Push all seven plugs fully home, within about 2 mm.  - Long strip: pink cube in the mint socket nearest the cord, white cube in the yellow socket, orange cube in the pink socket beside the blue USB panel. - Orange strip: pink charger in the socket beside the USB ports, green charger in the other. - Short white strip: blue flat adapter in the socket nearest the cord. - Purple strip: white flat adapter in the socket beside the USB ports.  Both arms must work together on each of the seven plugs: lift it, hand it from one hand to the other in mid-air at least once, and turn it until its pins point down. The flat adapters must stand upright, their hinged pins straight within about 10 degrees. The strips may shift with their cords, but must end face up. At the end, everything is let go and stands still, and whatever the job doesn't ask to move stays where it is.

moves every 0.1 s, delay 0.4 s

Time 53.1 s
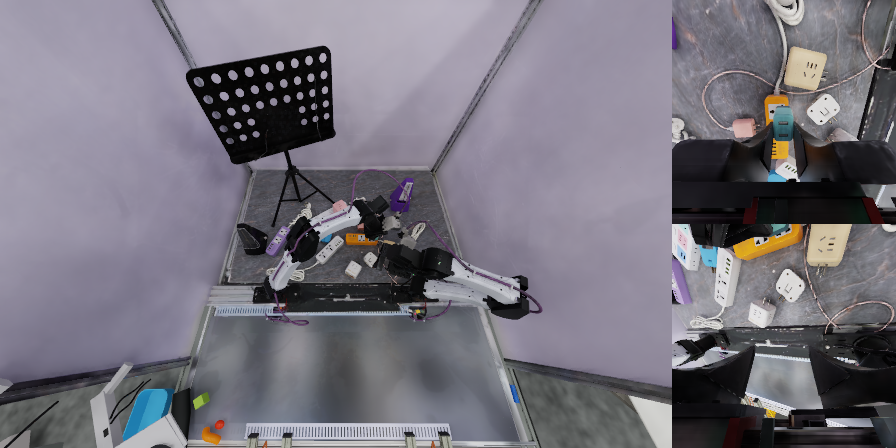C561 R548698308472586542591538482087 L546716350550587497495499400026

L500497504
L500497502
L500497501
L500497500
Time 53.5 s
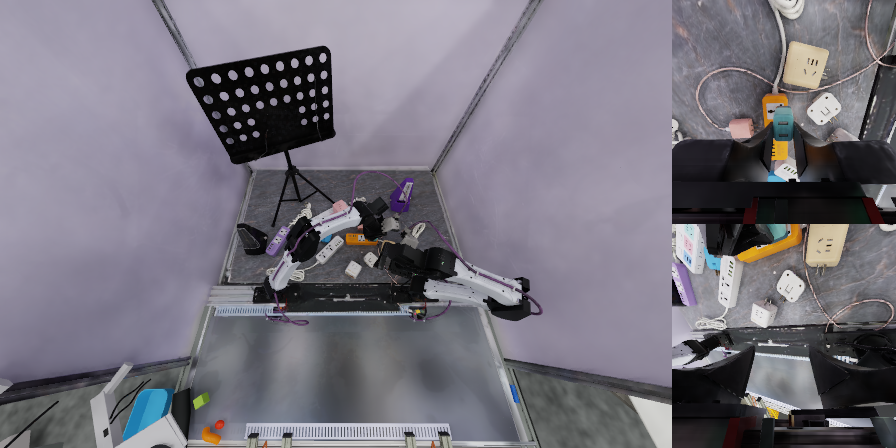C561 R549697308472586542590539480087 L545717350549587497495499400026

L500497500
L500497500
L500497500
L500497500
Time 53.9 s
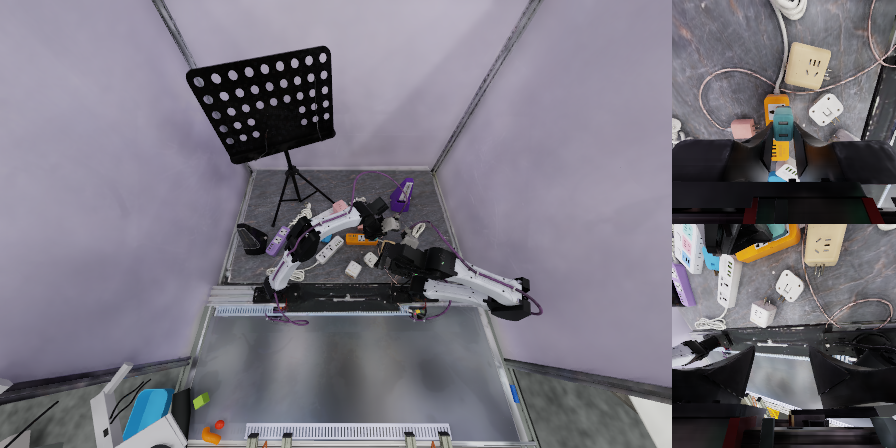C561 R549697308472586542590539480087 L546717350549587498495500400026

L500497500
L500497500
L500497500
L500497500
L500497499
L500497500
L500497500
L500497500
L500498499
L500498499
L500498500
L500498500
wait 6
L501502501
L502503502
L502505502
L501507501
L501508501
L500509500499500501490
L500509500
L501508501
L501508501
L501508500
L501508501
